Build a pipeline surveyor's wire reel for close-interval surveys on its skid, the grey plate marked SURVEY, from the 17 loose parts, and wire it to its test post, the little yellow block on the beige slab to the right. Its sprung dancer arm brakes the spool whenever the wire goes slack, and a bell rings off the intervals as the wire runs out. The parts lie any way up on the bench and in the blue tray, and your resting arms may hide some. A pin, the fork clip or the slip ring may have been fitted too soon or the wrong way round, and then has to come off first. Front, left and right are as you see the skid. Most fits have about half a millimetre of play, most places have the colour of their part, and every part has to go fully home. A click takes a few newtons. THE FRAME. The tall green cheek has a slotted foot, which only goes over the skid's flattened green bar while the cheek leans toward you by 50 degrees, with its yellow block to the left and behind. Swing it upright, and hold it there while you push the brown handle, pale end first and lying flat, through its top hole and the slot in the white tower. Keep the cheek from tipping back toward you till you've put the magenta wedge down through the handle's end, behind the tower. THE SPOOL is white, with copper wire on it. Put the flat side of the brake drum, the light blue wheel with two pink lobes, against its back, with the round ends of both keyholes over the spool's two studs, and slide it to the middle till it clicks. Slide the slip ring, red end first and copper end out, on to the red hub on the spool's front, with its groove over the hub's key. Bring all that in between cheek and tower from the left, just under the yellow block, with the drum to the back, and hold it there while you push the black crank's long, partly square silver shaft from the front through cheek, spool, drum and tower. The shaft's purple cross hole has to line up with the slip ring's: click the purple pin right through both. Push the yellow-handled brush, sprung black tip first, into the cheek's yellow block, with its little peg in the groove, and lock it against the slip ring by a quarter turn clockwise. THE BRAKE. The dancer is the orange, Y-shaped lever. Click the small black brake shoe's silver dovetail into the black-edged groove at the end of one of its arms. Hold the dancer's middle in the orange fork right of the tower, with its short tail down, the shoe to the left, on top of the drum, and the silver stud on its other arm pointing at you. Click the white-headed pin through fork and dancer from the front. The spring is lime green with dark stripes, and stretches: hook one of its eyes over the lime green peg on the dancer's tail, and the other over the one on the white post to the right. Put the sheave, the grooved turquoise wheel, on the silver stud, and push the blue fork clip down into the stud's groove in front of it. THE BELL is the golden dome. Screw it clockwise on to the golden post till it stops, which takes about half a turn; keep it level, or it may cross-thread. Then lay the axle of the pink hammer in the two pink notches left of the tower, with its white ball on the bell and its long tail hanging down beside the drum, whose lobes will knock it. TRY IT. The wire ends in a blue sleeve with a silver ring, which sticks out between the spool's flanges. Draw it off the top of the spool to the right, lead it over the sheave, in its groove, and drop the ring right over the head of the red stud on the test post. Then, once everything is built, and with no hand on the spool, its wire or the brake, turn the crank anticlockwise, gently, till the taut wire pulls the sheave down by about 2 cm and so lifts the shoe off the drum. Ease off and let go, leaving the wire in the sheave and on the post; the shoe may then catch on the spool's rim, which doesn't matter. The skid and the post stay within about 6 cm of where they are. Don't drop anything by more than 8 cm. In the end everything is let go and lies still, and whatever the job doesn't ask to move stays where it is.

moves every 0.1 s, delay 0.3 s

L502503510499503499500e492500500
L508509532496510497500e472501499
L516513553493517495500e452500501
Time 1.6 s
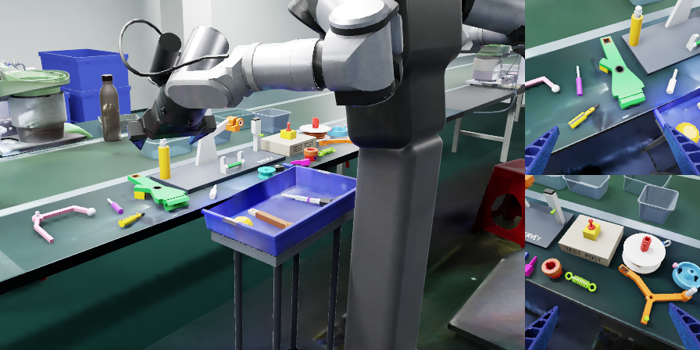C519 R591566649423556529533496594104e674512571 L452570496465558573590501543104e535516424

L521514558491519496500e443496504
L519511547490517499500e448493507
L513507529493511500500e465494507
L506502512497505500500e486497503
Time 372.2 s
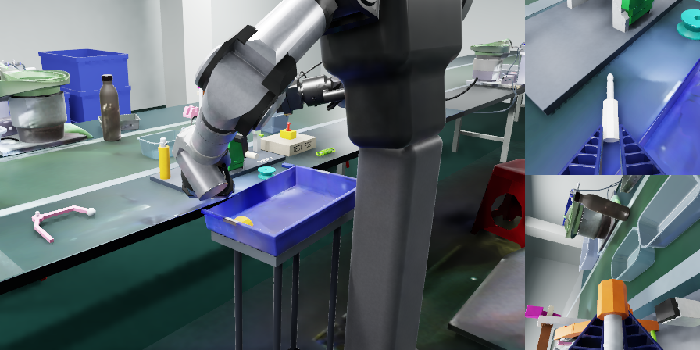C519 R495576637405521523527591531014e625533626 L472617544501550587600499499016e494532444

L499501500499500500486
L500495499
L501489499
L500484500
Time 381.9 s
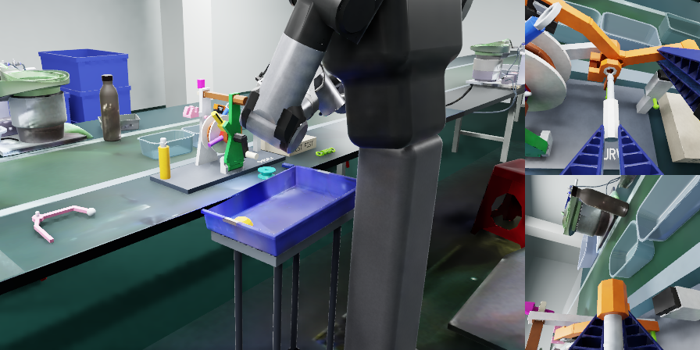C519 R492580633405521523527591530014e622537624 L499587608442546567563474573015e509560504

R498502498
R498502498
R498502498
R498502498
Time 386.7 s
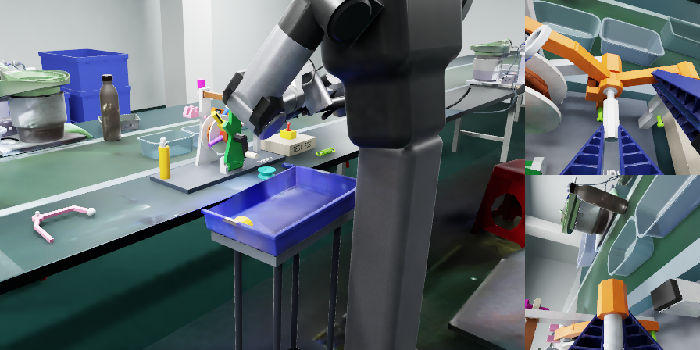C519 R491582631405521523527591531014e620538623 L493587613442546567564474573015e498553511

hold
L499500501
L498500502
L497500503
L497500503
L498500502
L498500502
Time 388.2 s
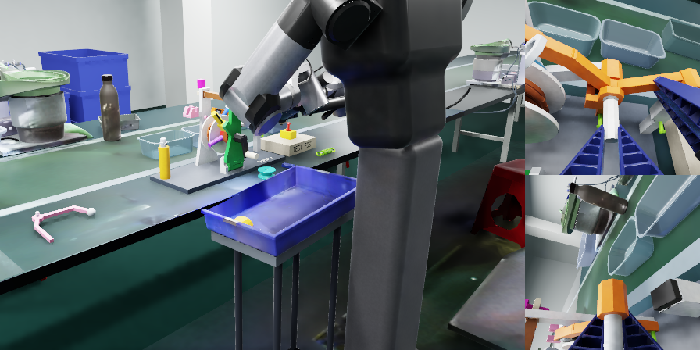C519 R491582631405521523527591531014e620538623 L491588615442546567563474573014e496551513

hold
L499500501
L498500502
L498500501
L498500501
L498499501
L498499501
L498500501
L498500501
L498499501
L498499501
L498500501
L498499501
L498499501
L498500501
L498500501
R500500500500500500514 L498499501501500501514
R500500500500500500511 L498499501501500501511
R500500500500500500508 L499500500500500501508
L500502499
hold
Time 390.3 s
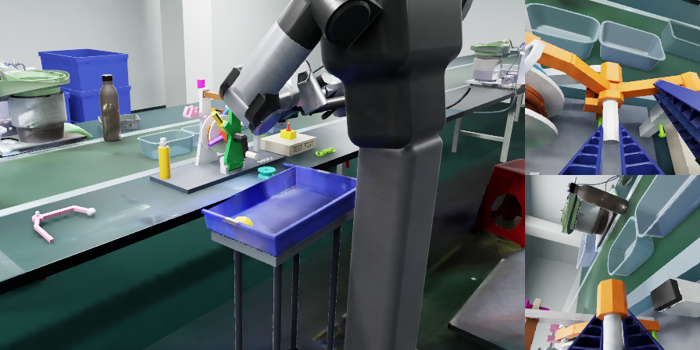C519 R491582631405521523527591531020e620538623 L490587616442545568564473572020e496551513

hold
R506499498 L504499496
R512497497 L506497493
R515498497 L508495493
R515497497 L507495492
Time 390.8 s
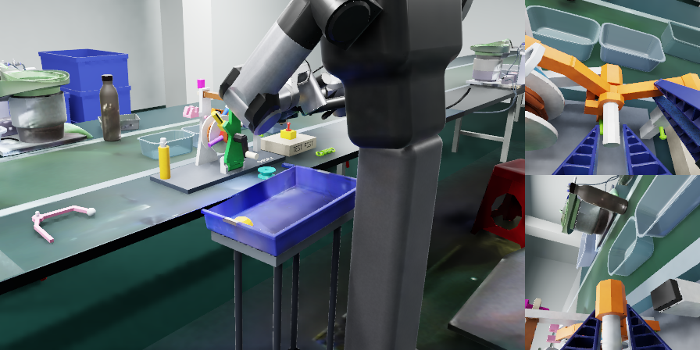C519 R491581631405520523527591531024e622538623 L490587615441545567564474573024e496551513

R512498497 L506496494
R511498498 L505496494
R512497498 L505496493500500499500
R512498498 L505496493e497498500
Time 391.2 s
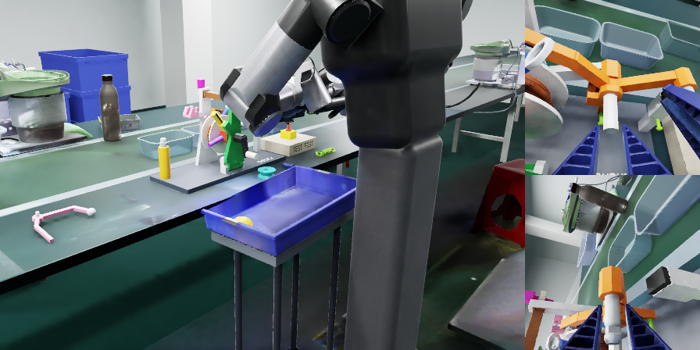C519 R497580630405521523527591531024e626536623 L493585613442545567564474573024e496551512

R511498498 L505497494e497498501
R510498498 L505496496
R509498498 L504497496
R507499498 L503497497
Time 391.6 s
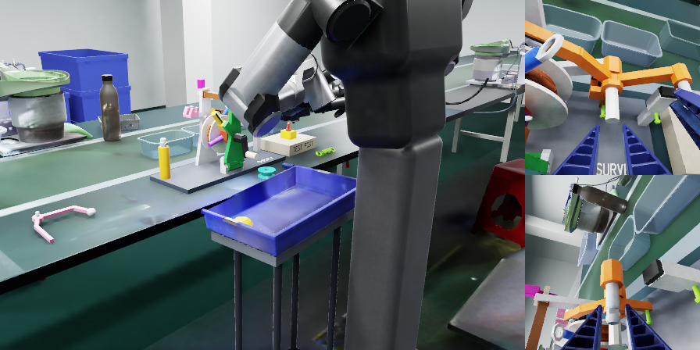C519 R501580629405521523527591531024e629535622 L495584610442546567563474573024e496552511

R506499499 L501499498
R506499499
R507499499
R506499499
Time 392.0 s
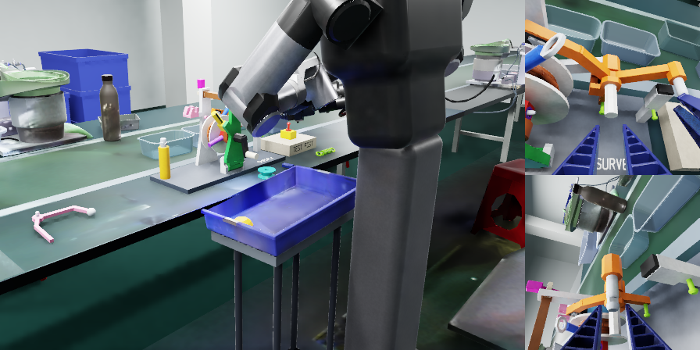C519 R504579628405521523527591531024e633534622 L497583609442546567563473573024e496551511

R505499500
R505499500
R505500499
R505500499
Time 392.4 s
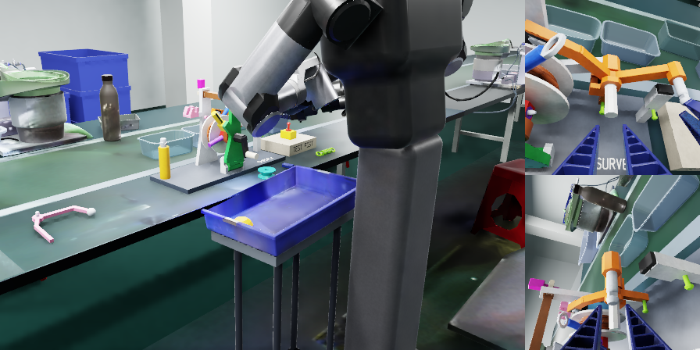C519 R506578628405521523527591531024e634533622 L497583609442546567563473573024e496551511

R504499500
R504499500
R504499499
R504500499
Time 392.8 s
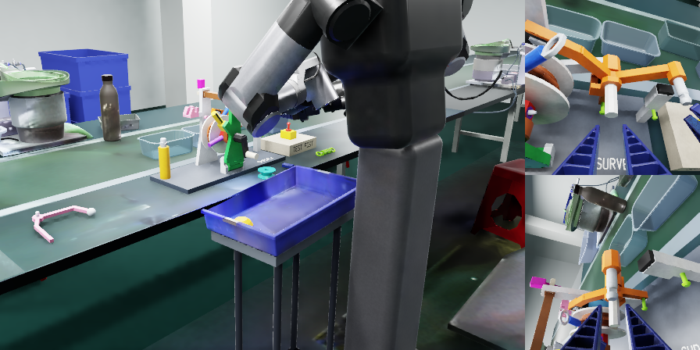C519 R508578627405521523527591531024e636532621 L496583609442546567563473573024e496551511

R504500499
R505499500
R505499500
R504499500
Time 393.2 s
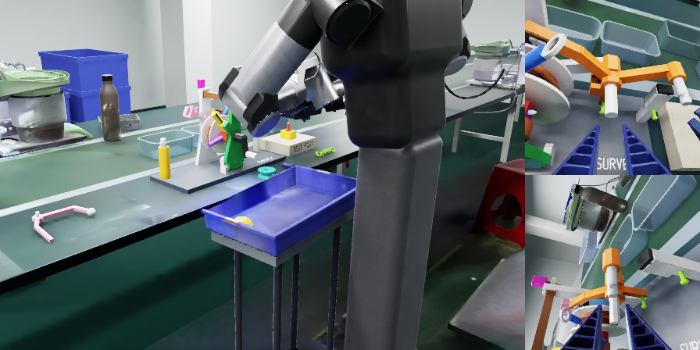C519 R509578627405521523527591531024e637532621 L496583609442546567563473573024e496551511

R503500499
hold
hold
hold
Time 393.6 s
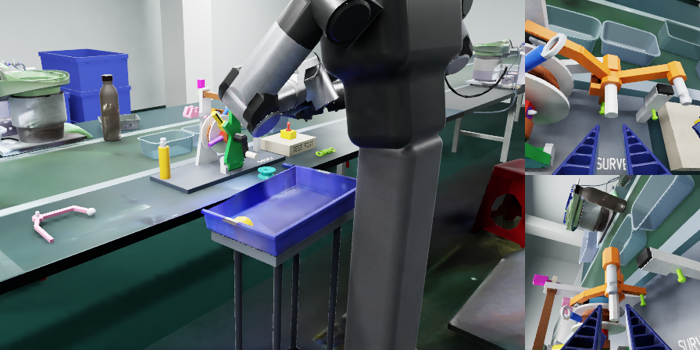C519 R510578627405521523527591531024e638531621 L496583609442546567563473573024e496551511

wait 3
R500501501501499499500e500499501
R501506501505495496500e500495504
R503511502510491492500e499490507
R506514505515487489500e499485510
R509515507517484487500e499481512
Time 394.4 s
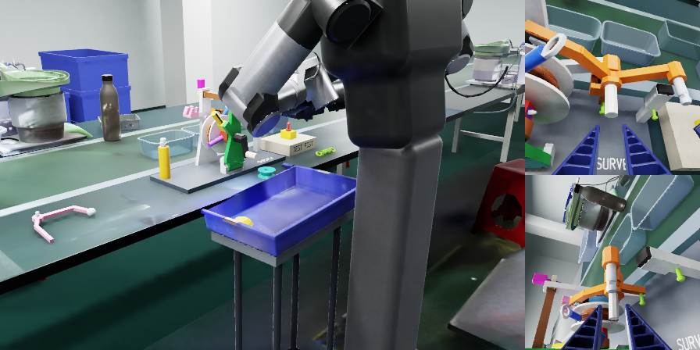C519 R511578626405522522528590532024e638530621 L496583609442546567563473573024e496551511

R513514510519481486500e499477513
R517509511520478487500e499475513
R520505514520477488500e499473512
R523499515519476489500e499471511
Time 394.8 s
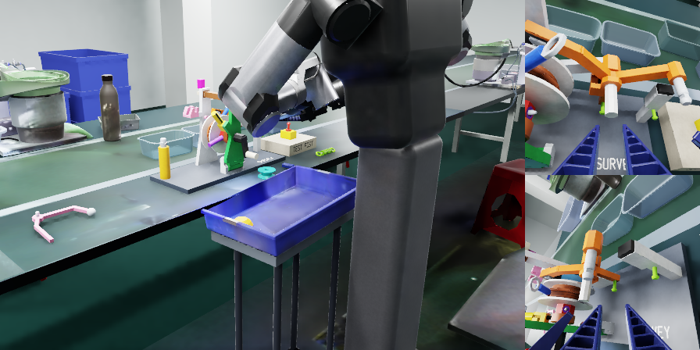C519 R514585628407535508533575557024e638524625 L496583609442546567563473573024e496551511

R524492514517476491500e499471509
R523486514516477494500e500472507
R522481512514479496500e500474505
R520479509511481498500e501477503
